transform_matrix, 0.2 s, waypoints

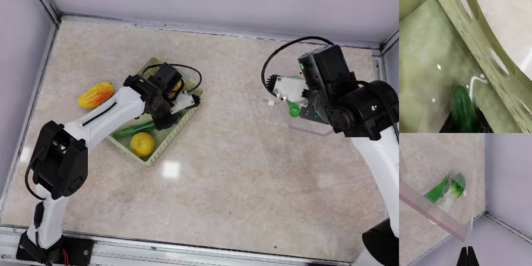R 408 -216 297, 58 -12 -80, 79 -13 60, 1. L 409 132 24, 9 -20 -97, -89 -45 1, 22. Camera 71 20 920, 32 2 -95, 10 -100 1
right matrix: 0.176 0.792 0.584 0.408 0.984 -0.130 -0.121 -0.216 -0.020 0.596 -0.803 0.297; gripper: 0.001
left matrix: 0.436 -0.895 0.093 0.409 -0.871 -0.446 -0.204 0.132 0.224 0.008 -0.975 0.024; gripper: 0.022

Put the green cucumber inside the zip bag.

right gripper: 0.000
left matrix: 0.435 -0.895 0.093 0.408 -0.872 -0.445 -0.204 0.131 0.224 0.008 -0.975 0.024; gripper: 0.017
